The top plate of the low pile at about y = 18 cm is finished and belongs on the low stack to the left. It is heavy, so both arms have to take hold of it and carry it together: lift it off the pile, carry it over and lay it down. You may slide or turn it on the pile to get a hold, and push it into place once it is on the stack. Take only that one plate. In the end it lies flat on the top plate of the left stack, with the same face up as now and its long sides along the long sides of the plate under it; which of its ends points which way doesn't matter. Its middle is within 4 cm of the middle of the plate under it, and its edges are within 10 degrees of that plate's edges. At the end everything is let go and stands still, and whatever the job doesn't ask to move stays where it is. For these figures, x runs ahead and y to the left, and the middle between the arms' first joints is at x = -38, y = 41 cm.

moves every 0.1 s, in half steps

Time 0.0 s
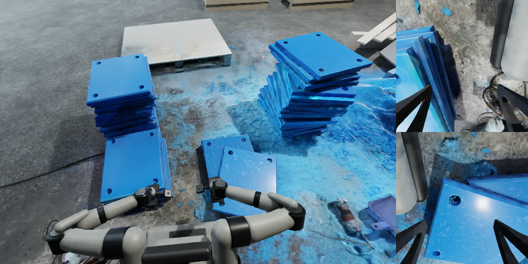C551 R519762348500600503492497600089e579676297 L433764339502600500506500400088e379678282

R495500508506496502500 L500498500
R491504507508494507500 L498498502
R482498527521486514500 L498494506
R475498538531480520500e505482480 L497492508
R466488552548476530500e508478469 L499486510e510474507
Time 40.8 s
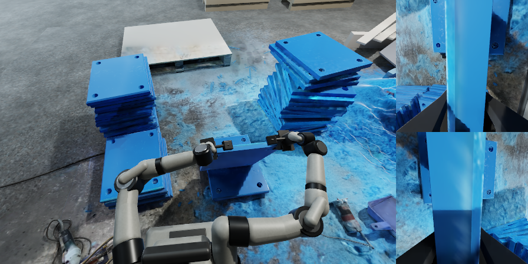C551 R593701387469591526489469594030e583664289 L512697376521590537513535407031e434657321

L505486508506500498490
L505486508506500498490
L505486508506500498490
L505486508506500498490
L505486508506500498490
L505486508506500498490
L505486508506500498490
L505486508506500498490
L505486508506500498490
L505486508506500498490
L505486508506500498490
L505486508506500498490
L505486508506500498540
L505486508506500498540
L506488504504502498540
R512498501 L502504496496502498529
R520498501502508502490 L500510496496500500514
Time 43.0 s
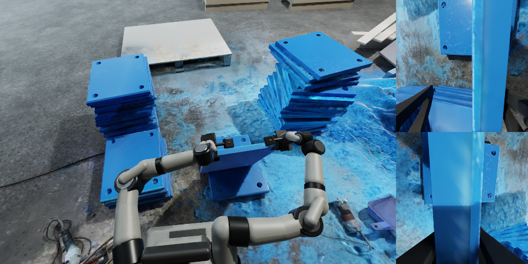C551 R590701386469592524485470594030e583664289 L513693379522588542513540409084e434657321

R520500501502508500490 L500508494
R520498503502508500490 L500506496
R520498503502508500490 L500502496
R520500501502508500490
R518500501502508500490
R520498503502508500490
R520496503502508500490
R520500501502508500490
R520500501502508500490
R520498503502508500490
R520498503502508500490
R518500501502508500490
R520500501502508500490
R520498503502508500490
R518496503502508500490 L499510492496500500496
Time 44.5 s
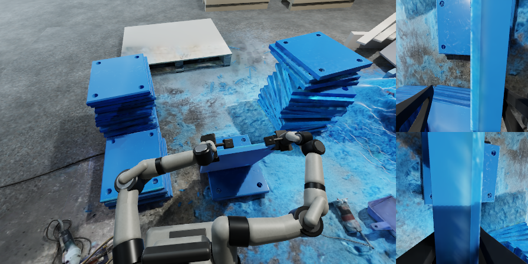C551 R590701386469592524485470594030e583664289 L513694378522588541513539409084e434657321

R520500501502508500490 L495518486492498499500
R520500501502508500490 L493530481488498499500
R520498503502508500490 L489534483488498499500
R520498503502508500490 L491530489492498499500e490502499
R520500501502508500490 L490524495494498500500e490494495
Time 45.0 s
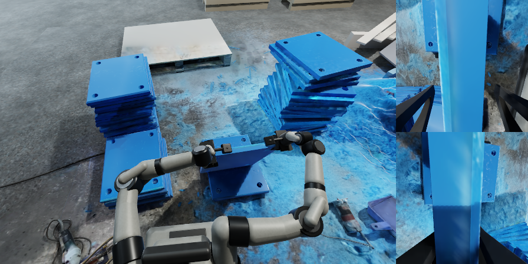C551 R590701386469592524485470594030e583664289 L512702373522592532514529405081e432660322

R520500501502508500490 L494508504500500500460
R518498503502508500490 L495498508502500500460
R520498503502508500490 L498494506502500500460
R520498503502508500490 L500496506502500500460
R520500503502508502490 L500498500500500500468
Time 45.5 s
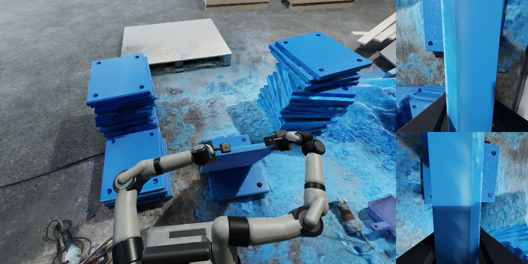C551 R590701386469592524485470594030e583664289 L511702374522592532515530406030e432659322

R518500503502508502490 L500500498500500500471
R518500503502508500490 L500500500500500500471
R518498503502508500490 L500500500500500500471
R518498503502508500490
R518498503502508500490
R518500503502508500490
R518500503502508500490
R518498503502508500490
R518498503502508500490
R518500503502508500490
R520498503502508500490
R518498503502508500490
R518500503502508500490
R518500503502508500490
R518498503502508500490
R520498503502508500490
R518490505504508502490 L502492502502500498490
R517482509506508502490 L504486506504500498490
R515476511510508503490 L503482508506500496490
R515470513512508503490 L505476510508500497490
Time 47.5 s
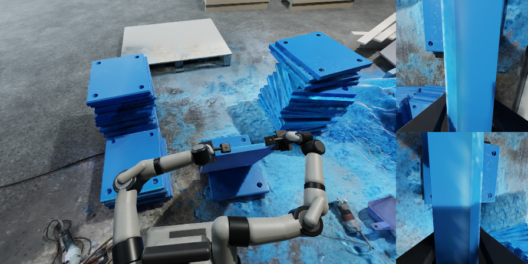C551 R590701386468592523485471594030e583664289 L511702374522592532515530406030e432659321

R515464515514508503490 L507470513510500495490e501472486
R513456517516508503490 L509464515510500495490e501464482
R511448519518508503490 L509458519512500495490
R510440521520508503490 L508452521515500493490
R510432523522508504490 L512446523517500493490
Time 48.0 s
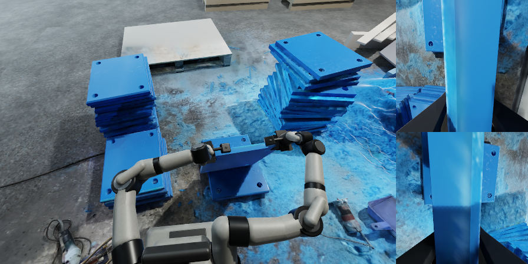C551 R590701386468592524485470594030e583664289 L511702374522592533515530406030e432656320

R508424525524508504490 L512438527519500491490e503464480
R508418527526508504490 L512432529521500492490e504460478
R506408529528506504490 L516426529523500492490
R506400531532506504490 L516420533525498490490
R506394531534506505490 L518414533527500490490
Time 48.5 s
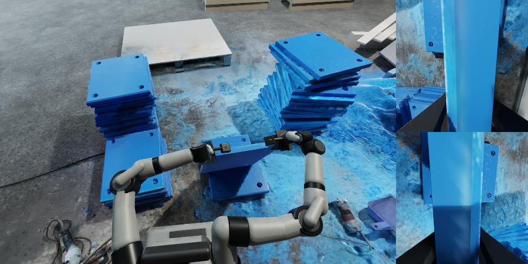C551 R591701387469592524485470594030e582665289 L511702374523592533515530406030e432653318

R504386530536506505490 L517408537529500488490e504462476
R502378532538506505490 L519402540529500488490e504458474
R500500500500500500490 L500500500500500500490
R500500500 L500500500500500500490
R502502500 L498504502
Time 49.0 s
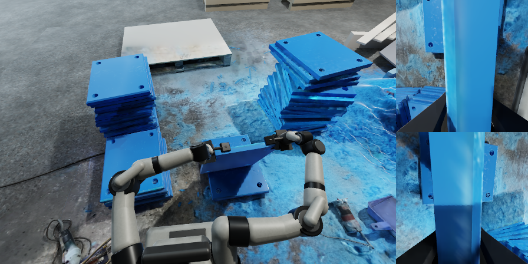C551 R591701387469592525485469594030e582664289 L511702374524592532515529406030e432651317

hold
L500502504
R502496504 L500500506e495514508
R502496504 L500500506e495514508
R500496504 L500502506
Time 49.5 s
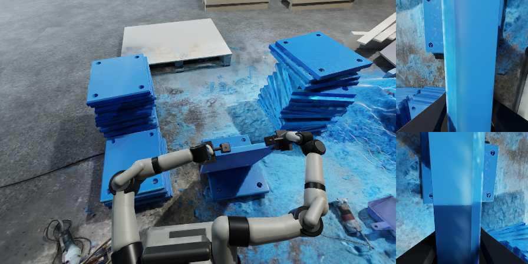C551 R591701387469592525484469594030e583664289 L511702374524591533515530406030e432653318

R500496504 L498500504
R502496504
R500488504 L500492504
R500480504 L498484504
R500476504 L500476504
R500468504 L500470504e507468480
R500470504 L500472504e505470482
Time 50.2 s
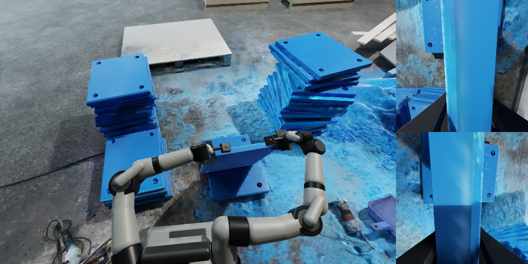C551 R591701387469592524484470594030e582665289 L511702374523592532515529405030e432651317

R500470502 L498472502
R500470502 L502474502
R502470502 L502472502
R500470502 L500474502
R500470502 L502474502
R500472504 L500474504
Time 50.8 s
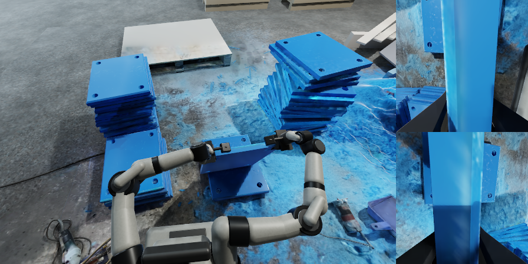C551 R591701387469592523484471594030e582665290 L511702374523592531515528405030e433650316

R502472504506502500490 L502474504
R502474504506502500490 L502474504
R502474504506502500490 L502476504
R502476504506502500490 L502476504
R502476504506502500490 L502476504
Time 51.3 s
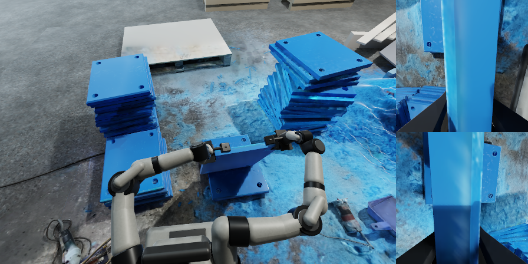C551 R590701386469592522484472595030e582665290 L511702374523592531515528405030e433650316

R502476504508502501490 L504476506
R504478504508500501490 L502476506
R504478506508500501490 L504476504
R504478506508502501490 L504478504
R504478506508502501490 L504476506
R504480506508500501490 L504476506
R504478506508500501490 L504478504
R504478506508502501490 L504478504
R504478506508502501490 L504476506
R504478506508500501490 L504476506
R504480506508500501490 L504478504
R504480506508502501490 L504478504
R503478508508502501490 L504476506
R504478506508502501490 L504476506
R504478506508500501490 L504478504
R504478506508500501490 L504478504
R504478506508502501490 L504476506
R504478506508502501490 L504476506
R504478506508500501490 L504478504
R503478508508502501490 L504478504
R504478506508502501490 L504476506
R504480506508502501490 L504476506
R502478506508500501490 L504478504
R503478508508500501490 L504478504
R503480508508502501490 L504476506
R504478506508502501490 L504476506
R504478506508502501490 L504478504
R504472506508500501490 L504470504
R504466506508502501490 L504462506
R504466506508502501490 L504464506506500498490
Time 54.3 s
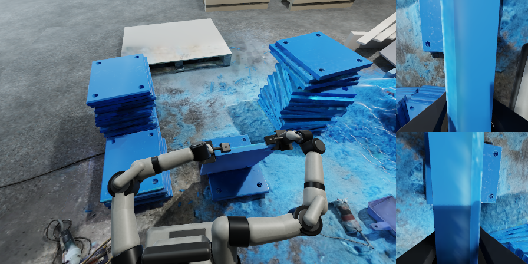C551 R590700386469593521484473595030e582665289 L511701373523593529515526405030e433649316

R503468510508502501490 L505466508508500497490
R503470512510502501490 L505468510508500497490
R503470510510502501490 L503468512508498497490
R503472510510502501490 L503470512508498497490
R503472510510502501490 L505468510510500497490
R503472510510502501490 L505468510510500497490e503486490
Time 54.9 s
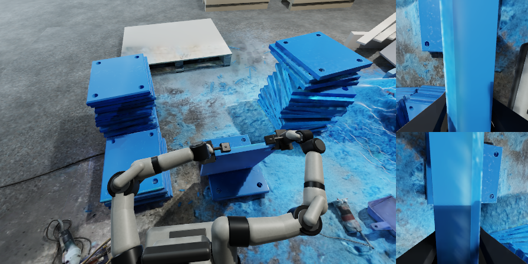C551 R590700386469593521484473595030e582665290 L511701373523593529515526405030e433649315

R505472510510502501490 L503468514510498497490
R503472510510502501490 L503470512508500499490
R505472510510502501490 L503470512508500499490
R505472510510502501490 L503470512510500499490
R505472512512502501490 L503470512510500499490
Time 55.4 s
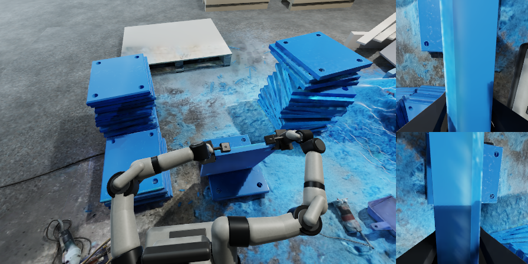C551 R590700386468593520484474595030e582665290 L511701372523593528515525404030e433648315

R505472510512502501490 L503470514510500499490
R505472512512502501490 L503470514510498499490
R505472512512502501490 L503470512510500499490
R505472512512502501490 L505470512510500499490
R505472512510502501490 L505470512510500499490
R505472510510502501490 L503470514510500499490
R505472510512502501490 L505470512510500499490
R505472510512502501490 L503472512510500499490
R505472510512502501490 L503472512510500499490
R505472510512502501490 L503472512510500499490
R505472510512502501490 L503470514510500499490
R503472510512502501490 L503472514510500499490
R505472510512502501490 L503472512510500499490
R505472510512502501490 L503472512510500499490
R505472510512502501490 L503472514510500499490
R505472510512502501490 L503472514510498499490
R505472510512502501490 L503472514510500499490
R505472510512502501490 L505470514510500499490
R505472510512502501490 L503472514510500499490
R505472510512502501490 L503472514510500499490
R503472510512502501490 L503472514510500499490
R505474510512502501490 L503472514510500499490
R505474510512502501490 L503472514510500499490
R503472512512502501490 L503472514510500499490
R503472512512502501490 L503472514510500499490
R503474512512502501490 L503472514510500499490
R499454514514502501490 L499456516512500499490
R493434518518502501490 L495438518514500497490
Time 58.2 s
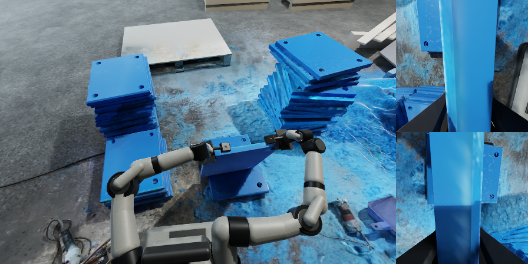C551 R590699386468593520484474595031e582665290 L510700372523593527514524404030e433647314

R485418519520502503490 L490426521518498497490
R482408521524502504490 L488416529522498498490
R500500500500500500490 L500500500500500500490
R500500500 L500500500
R504508500 L504510498
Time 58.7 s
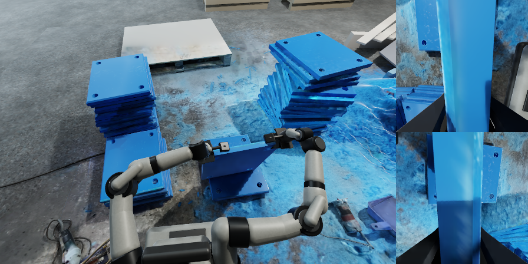C551 R589697385469593520484474595031e582664289 L510700372523594526515523404030e432646314

R508516501 L504510498
R510524501 L502508500
R506520502 L500508502
R504518504 L498508504
R502516504 L496508506
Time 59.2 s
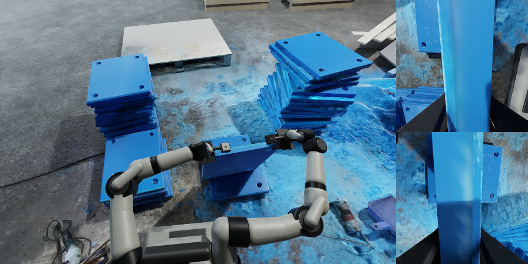C551 R590698385469593520484474595031e582664289 L511700371524594526514523404030e433647314

R502516504 L496508506
R502512506 L496504506
R500510506 L495500508
R500506506504500500490 L497496508
R500502506 L500492506504500500490
R499496508506500500490 L497486508
R497492510508500501490 L497482508506500498490e501484486
R495486510510500501490 L497476510508500499490e499480484
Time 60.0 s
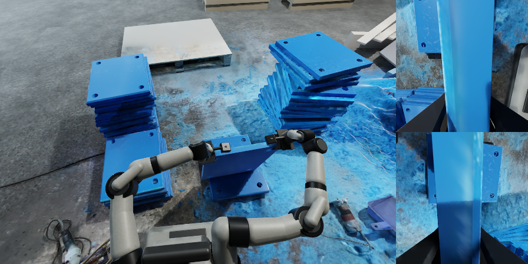C551 R591698384469593521484474595031e582663289 L511700371525594525514523404031e433646313

R495480510510500501490 L495470510510498501490
R495474512512500501490 L499462512512498499490
R493468514514500501490 L497456514514498499490
R493460516516500503490 L497448516516498497490
R493452516518500501490 L497440520518500497490
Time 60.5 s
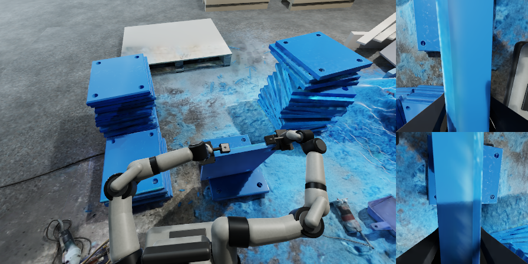C551 R589698384468593520484474595031e582663288 L510699370523594526514523404031e433644312

R495442518522500502490 L498432524520500495490
R495438518522502502490 L498428526522500496490
R493436520522502502490 L498426530524498496490
R491436519522502502490 L496424530524498496490
R486434521522502504490 L492420531524498496490e494472471
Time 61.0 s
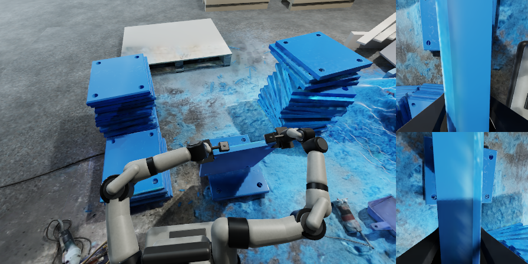C551 R588692384468592524484470594031e582661286 L508694370523593529514527405031e431642309

R482432523524502504490 L487414535524498496490e492470469
R478430522524500504490 L483414535524498496490
R476432522522500504490 L482416533524498496490
R472432522520500501490 L476416532522498496490
R468430522520500501490 L471412534524498498490
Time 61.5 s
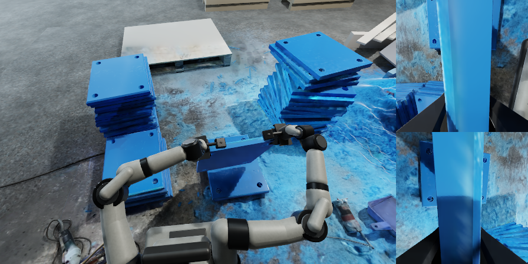C551 R583686385468591527484466593031e582659285 L504688372523592533514530406031e429638305

R466426524522500502490 L469410534524498498490
R464426523522500502490 L467408534524498498490
R460426523522500502490e490480495 L461408533524498498490
R458426523522498502490e488480495 L458406531526496498490
R454426523522498502490 L454404531526496498490
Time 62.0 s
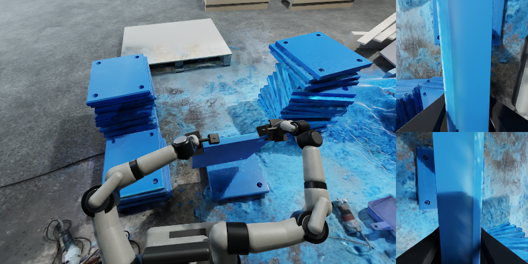C551 R575678386468590530484464592031e580656284 L496680373523591535514532406031e425635299

R454424523522500502490 L451402533526496498490
R450426522522500502490 L447402532526498498490
R448430522522500502490 L445404532526496500490
R500500500500500500490 L500500500500500500490
R500500500500500500490 L500500500500500500490
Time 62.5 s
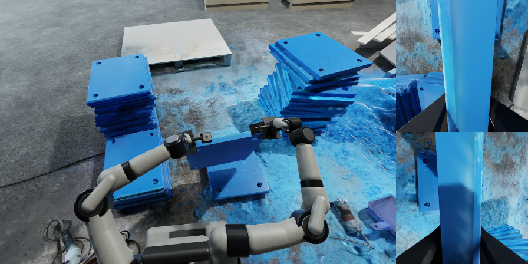C551 R569677386470591527483467593032e580655284 L489683372521593530516528405030e421634297

R508494503504504500468 L511482509508504501490
R505466510514502503468 L521460512514502497490
R505452518520502501468 L528454522522502496490
R509458519520502501490 L532458524520502495490
R511468519518500503490 L533466520518502497490
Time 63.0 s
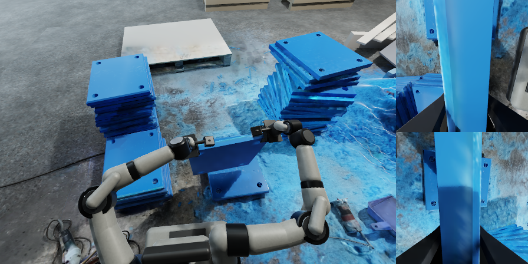C551 R572680384471593524484470594032e580655283 L492686371520594529514526405031e423635299

R513478517516500503490 L535472515514502497490
R513482515516500503490 L535476513514502497490
R513480517516500503490 L535474515514502497490
R513478517516500503490 L537472517514502497490
R513476519518500503490 L537472517516502495490
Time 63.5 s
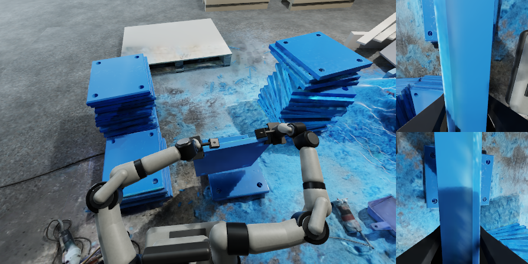C551 R577684384471593524484471594032e580656283 L497690371520594529515526405031e426637302

R513478519518500503490 L537474515516502495490
R513478519516500503490 L537472517514502495490
R505474518516500505490 L527466516514502497490
R497468518516500503490 L519462515514502497490
R491464519516498503490 L515458515514502495490
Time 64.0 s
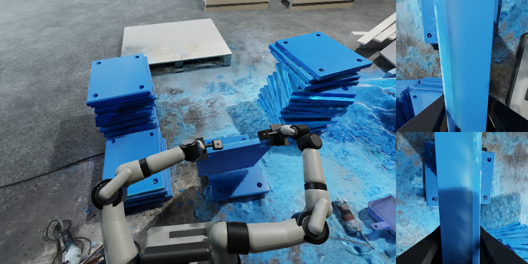C551 R580686384471593524484471594032e581657283 L500692371520594529514526405031e428638305

R491462519516498503490 L515458517514502495490
R491462519516498503490 L515458515514502495490
R489462519516500503490 L513456517514502495490
R489462517516500503490 L511458515514502497490
R485460519516498503490 L507456515514502497490
R483458519516498503490 L505452514514502497490
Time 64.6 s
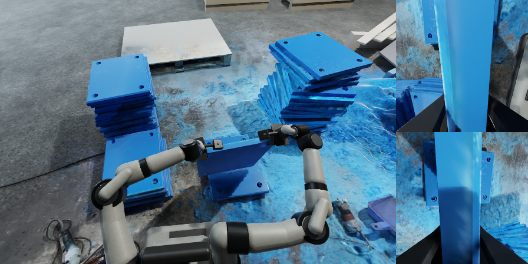C551 R580686384471593525484470594032e581657283 L500692371520593529515527405031e428638304

R479454518516498505490 L501446516514502497490
R475450518516498505490 L497444516514502497490
R472446520516498503490 L495442516514502497490
R470444520516498503490 L493440518514502497490
R470444520516498503490 L493440518514502497490
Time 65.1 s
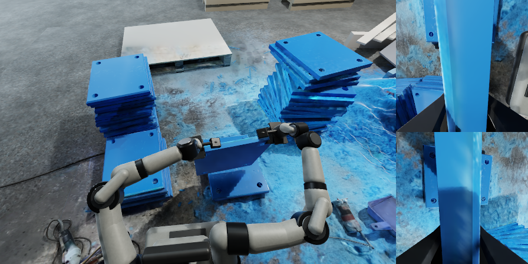C551 R577682384470592525484470594032e580656283 L497688371520593529514527405031e427636302

R470446520518498503490 L493440518514502497490
R471446518516498503490 L493442516514502497490
R471448518516498503490 L493442514514500497490
R469448518516498503490 L493442516514500499490
R468448520516498503490 L491442515514502499490
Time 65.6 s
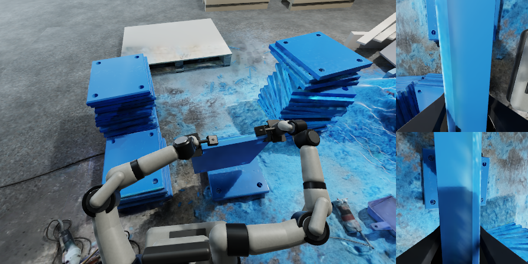C551 R574678384470592526485469594032e580655283 L494683371519593530515528405031e425634299

R466448520516498505490 L491442515514502499490
R466446520516498503490 L491442515514502497490
R468446520516498503490 L491444513514502499490
R468446520516498503490 L491442513514502499490
R468448520518498505490 L491442513516502499490
